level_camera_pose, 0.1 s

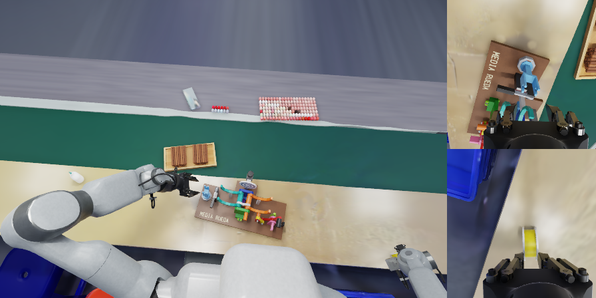R 815 1207 79, 48 86 15, -29 0 96, 24. L -100 1047 337, 49 86 16, -14 -10 98, 52. Camera 1256, 1 90 45, 100 -1 0
R704802270548586515471500596024 L475762334549586516486490598052

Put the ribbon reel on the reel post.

R704802270548586515471500596000 L475761334549586516485490598053
